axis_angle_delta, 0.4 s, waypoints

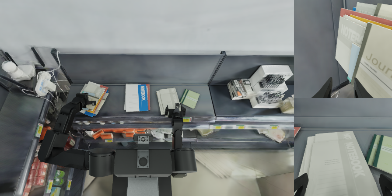R 440 -234 88, 93 -1 -36, -1 -100 0, 99. L 491 404 158, 81 -15 -56, -55 10 -83, 30. Camera -149 4 1238, 50 -3 -87, -1 -100 3

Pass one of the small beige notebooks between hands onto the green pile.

right position: 0.1 0.2 0.2; gripper: 9.9
left position: 0.3 0.7 -0.8; rotation: 0.35 0.62 0.70 0.8; gripper: 3.0
